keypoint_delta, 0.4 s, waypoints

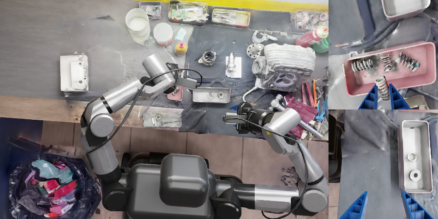R 280 1270 35, -40 91 14, 3 -14 99, 44. L 38 1314 185, 24 97 5, -23 11 -97, 14. Camera 1403, 0 100 5, 100 0 0

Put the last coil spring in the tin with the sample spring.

R500500500500501496500499505 L501550512508498513499501487
